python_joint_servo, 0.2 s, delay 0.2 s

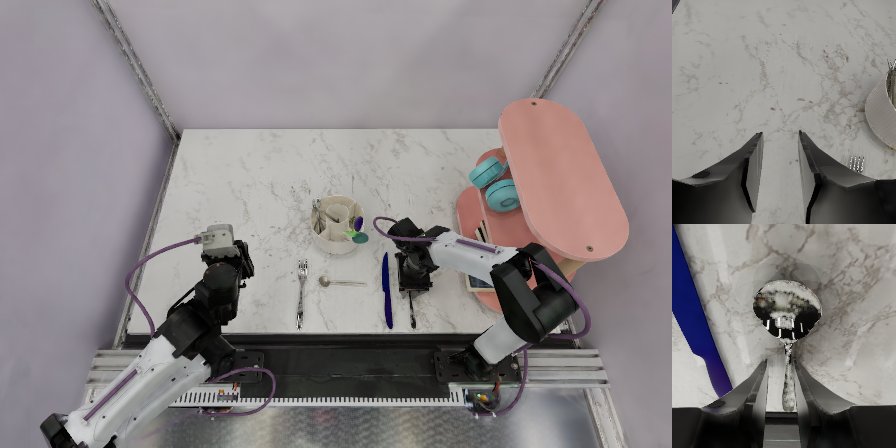R joints 33 92 47 -41 2 33, 187 -161 14, 8 3 -100, 1 -100 -3, 21. L joints -39 24 22 -15 -43 -15, 233 255 196, 97 8 -22, 9 -99 6, 27. Camera -144 24 956, 50 1 -87, 0 -100 -1
right.servo_j([0.577, 1.614, 0.828, -0.717, 0.034, 0.582])
right.gripper.move(0.021)
left.servo_j([-0.687, 0.417, 0.391, -0.263, -0.746, -0.262])
left.gripper.move(0.027)

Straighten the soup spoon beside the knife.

right.servo_j([0.560, 1.517, 0.986, -0.985, 0.050, 0.581])
right.gripper.move(0.030)
